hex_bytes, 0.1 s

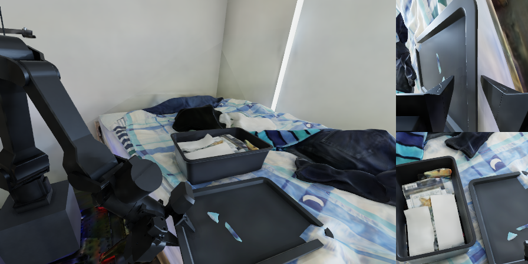R -12 360 243, 74 67 3, -65 73 -22, 41. Camera 376, 2 39 92, 100 -6 0

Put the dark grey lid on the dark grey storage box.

7EE7EF8198537FA817854
